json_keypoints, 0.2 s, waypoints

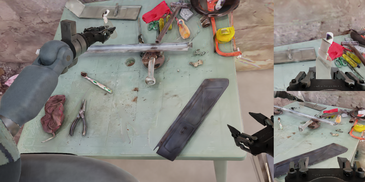R 327 -272 180, 72 45 -52, 51 -86 -3, 63. L 774 159 132, 82 -34 -46, -38 -92 0, 31. Camera -9 -200 850, 54 25 -81, 9 -97 -24
{"right": {"points": [240.1, -326.4, 242.9, 305.8, -236.8, 181.5, 348.4, -307.8, 179.3]}, "left": {"points": [675.9, 200.2, 188.0, 764.4, 135.9, 132.4, 783.8, 182.9, 132.3]}}

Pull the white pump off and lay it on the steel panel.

{"right": {"points": [255.2, -318.8, 238.6, 313.8, -222.7, 180.2, 362.1, -288.5, 177.5]}, "left": {"points": [656.4, 204.3, 194.9, 745.7, 145.5, 139.6, 755.2, 163.2, 139.7]}}
